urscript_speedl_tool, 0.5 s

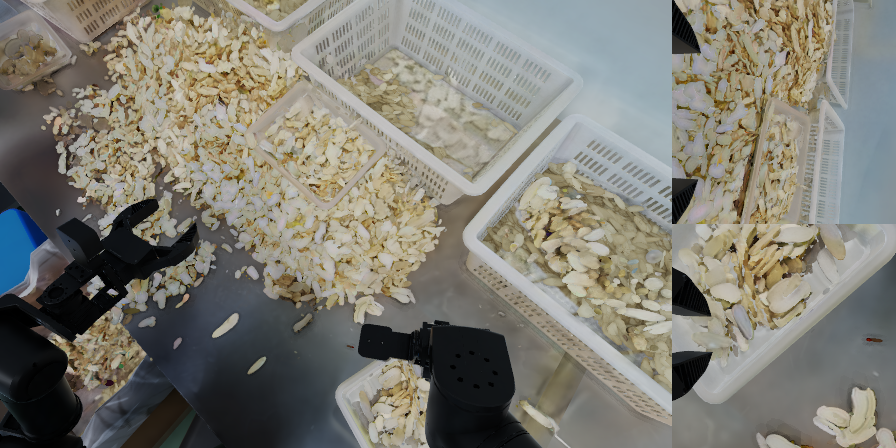R 180 724 30, 14 99 -3, 15 1 99, 29. L -294 629 292, 49 29 82, 86 -2 -51, 94. Camera 815, 0 92 39, 100 0 0

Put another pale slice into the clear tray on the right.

speedl(in_tool([0.069, 0.017, -0.002, -0.01, 0.02, -0.23]), a=5) # right
rq_move(174) # right
speedl(in_tool([0.000, 0.000, 0.000, 0.00, 0.00, 0.00]), a=5) # left
rq_move(0) # left
